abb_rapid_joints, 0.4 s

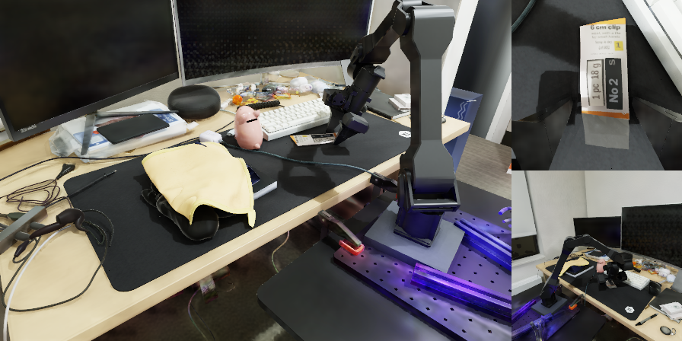R joints -48 120 84 -56 -25 -93, 236 307 17, -30 31 -90, 72 70 0, 72. Camera -550 -81 427, 65 55 -52, 65 -76 -1
MoveAbsJ [-48.4,119.5,84.0,-55.6,-25.5,-93.0], vmax, fine, tool0;
g_MoveTo 72.5;

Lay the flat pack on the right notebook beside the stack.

MoveAbsJ [-48.4,119.6,83.6,-55.1,-25.5,-93.0], vmax, fine, tool0;
g_MoveTo 65.3;
